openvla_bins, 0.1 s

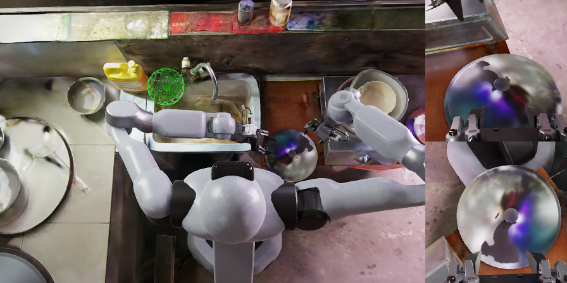R 390 -12 1352, -9 33 94, -81 -57 13, 60. L 250 23 1425, 74 28 62, -19 96 -20, 54. Camera 1487, -6 -21 -98

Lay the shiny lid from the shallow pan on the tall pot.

118 134 143 125 130 136 170 109 124 120 128 128 128 156
